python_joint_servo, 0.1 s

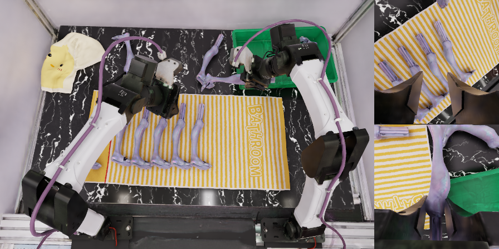R joints 10 125 118 -64 -31 -67, 465 -159 139, 18 56 -81, 98 -15 11, 30. L joints -24 99 84 -40 20 0, 360 89 164, 35 -54 -77, -55 -78 29, 45. Camera 63 40 911, 31 0 -95, 1 -100 1
right.servo_j([0.177, 2.184, 2.058, -1.125, -0.539, -1.177])
right.gripper.move(0.030)
left.servo_j([-0.414, 1.725, 1.462, -0.701, 0.357, -0.003])
left.gripper.move(0.045)

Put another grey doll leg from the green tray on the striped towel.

right.servo_j([0.236, 2.202, 2.110, -1.233, -0.710, -1.408])
right.gripper.move(0.000)
left.servo_j([-0.322, 1.790, 1.558, -0.823, 0.628, 0.164])
left.gripper.move(0.051)
